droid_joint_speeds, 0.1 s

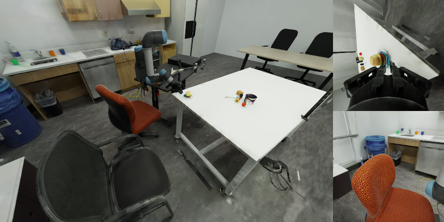R joints -189 -29 110 -213 -58 59, 675 162 845, 63 43 -64, -53 -36 -77, 13. Camera 1599 -573 1545, -66 40 -63, 52 86 0

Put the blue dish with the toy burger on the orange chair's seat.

[0.00, 0.00, 0.00, 0.00, 0.00, 0.00, 0.84]
